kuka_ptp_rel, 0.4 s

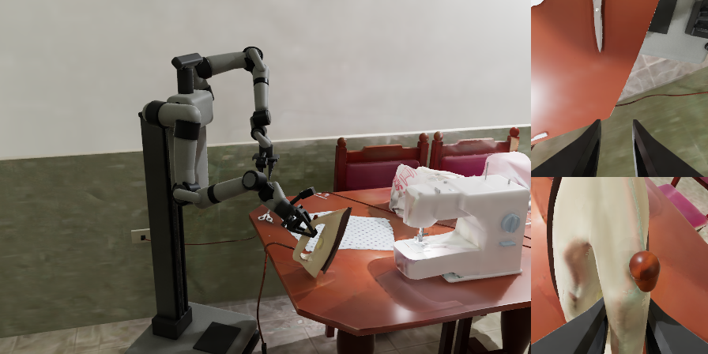R joints 1 14 11 -118 -11 55 -21, 583 -330 137, 84 -9 -54, 5 -97 23, 26. L joints -103 39 -117 -118 64 42 -13, 266 126 125, 0 -1 -100, -99 -15 0, 25. Camera 905 -1661 818, -32 88 -34, 94 34 0

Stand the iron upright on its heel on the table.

R: PTP_REL {A1 4.25, A2 -6.51, A3 2.21, A4 -0.01, A5 -0.02, A6 -6.58, A7 7.32}
R: GRIP(0.0)
L: GRIP(26.5)
